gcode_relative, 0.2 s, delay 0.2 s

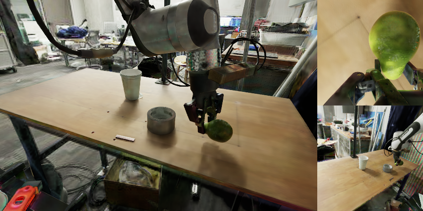R 498 -317 38, -10 -22 -97, -88 48 -1, 36. Camera 60 -362 320, 81 37 -46, 43 -90 2

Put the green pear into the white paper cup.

G91 G1 X0.0 Y-0.3 Z0.0 A0.2 B0.0 C0.0 S0.2
